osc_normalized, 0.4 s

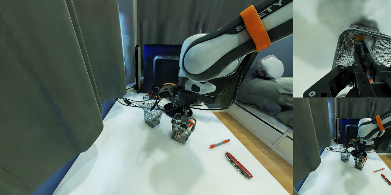R 646 256 99, -15 1 -99, 71 -69 -11, 16. Camera 423 550 402, 80 -37 -47, -40 -92 3

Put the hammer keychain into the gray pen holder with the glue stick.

[0.003, 0.015, -0.050, 0.000, 0.000, 0.000, 1.00]
